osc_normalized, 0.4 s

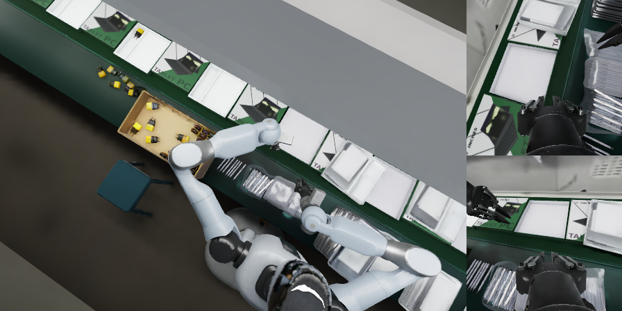R 413 38 168, 55 26 -79, 25 -96 -15, 18. L 512 213 164, 21 -25 -95, -96 -26 -14, 23. Camera 137 264 1368, 17 10 -98, 53 -85 0

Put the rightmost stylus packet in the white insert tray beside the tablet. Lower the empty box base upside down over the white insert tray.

[-0.256, 0.195, -0.133, 0.093, 0.215, -0.196, 0.66, 0.066, -0.137, -0.137, 0.147, 0.089, -0.121, 0.57]
